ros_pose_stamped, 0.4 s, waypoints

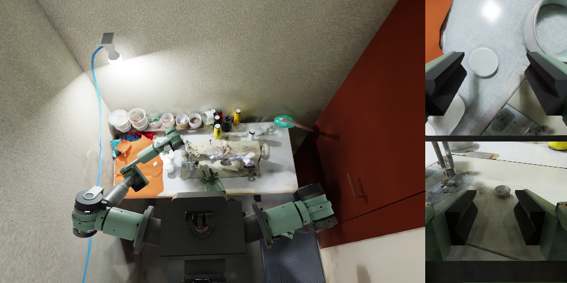R 364 -8 26, 87 28 -40, 31 -95 0, 35. L 498 204 75, 19 15 -97, 59 -81 -1, 53. Camera -187 -37 1428, 48 -1 -88, -3 -100 -1
right_pose: {position: {x: 0.3645, y: -0.0082, z: 0.0264}, orientation: {x: -0.827, y: -0.129, z: -0.540, w: 0.087}}
right_gripper: {position: 0.0352}
left_pose: {position: {x: 0.4984, y: 0.2035, z: 0.0755}, orientation: {x: -0.944, y: -0.306, z: -0.113, w: 0.041}}
left_gripper: {position: 0.0532}

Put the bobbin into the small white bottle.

right_pose: {position: {x: 0.4031, y: 0.0082, z: 0.0208}, orientation: {x: -0.825, y: -0.148, z: -0.538, w: 0.092}}
right_gripper: {position: 0.0361}
left_pose: {position: {x: 0.5529, y: 0.1434, z: 0.1383}, orientation: {x: -0.980, y: -0.156, z: -0.124, w: 0.022}}
left_gripper: {position: 0.0596}
